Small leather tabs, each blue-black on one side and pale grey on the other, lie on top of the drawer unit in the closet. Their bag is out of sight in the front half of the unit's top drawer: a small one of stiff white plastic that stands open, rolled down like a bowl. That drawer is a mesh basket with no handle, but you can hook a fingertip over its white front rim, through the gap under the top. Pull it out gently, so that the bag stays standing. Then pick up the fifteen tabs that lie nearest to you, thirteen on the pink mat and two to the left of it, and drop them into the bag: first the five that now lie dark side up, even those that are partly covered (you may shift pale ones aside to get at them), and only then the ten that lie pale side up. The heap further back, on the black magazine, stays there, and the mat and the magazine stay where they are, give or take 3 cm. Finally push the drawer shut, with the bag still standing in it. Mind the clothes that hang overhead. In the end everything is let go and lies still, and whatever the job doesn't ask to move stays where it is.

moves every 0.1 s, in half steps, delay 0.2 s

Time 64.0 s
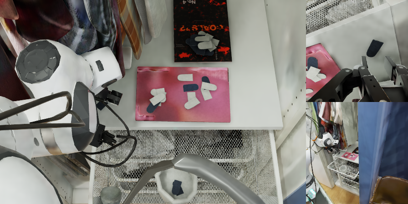C564 R470713358514593532408501539034e460576254

R499498493
R498498495
R498498495
R499496497
R499496497
R499496497
R499496497
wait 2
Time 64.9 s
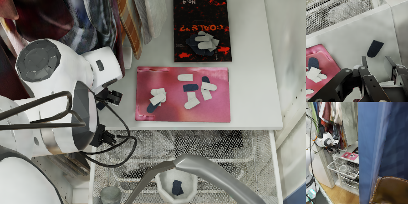C564 R470713358514594532408501539034e460575254

hold
R502502496
R503502497
R504510502
R506520507
R505526509
R502530510
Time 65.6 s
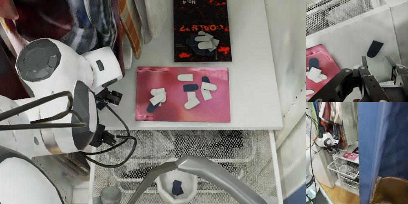C564 R470712358514594531408501539034e461575254

R501530512
R499528513
R499526517
R498524519
R499522522505496498500
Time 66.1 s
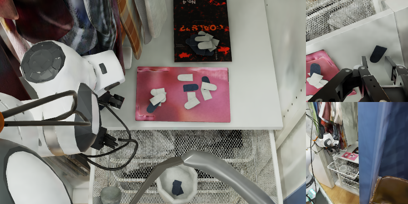C564 R471715356513595530408501540034e461576255

R499520522505496498500
R498520523505496498500
R499520526505496498500
R499518526505496498500
R499518526505496498500
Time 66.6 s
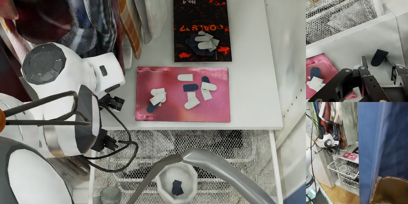C564 R471716356513595529408501540034e461576255

R498516523505496498500
R498516523505496498500
R498516523505496498500
R499514522505498498500
R501512516
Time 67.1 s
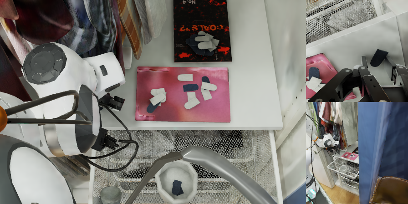C564 R470717357513595529408501539034e461577256

R500508509
R500508500
R502508496
R501508494
R501508494
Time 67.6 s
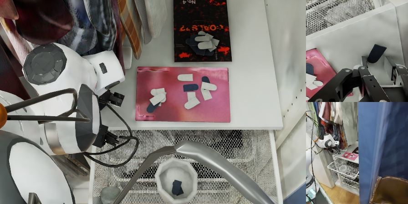C564 R470718360513594532408500538034e460579257

R501508494498500499466
R501508494498500499466
R501508494498500499469
R500510491498500499478
R498510490498500499483
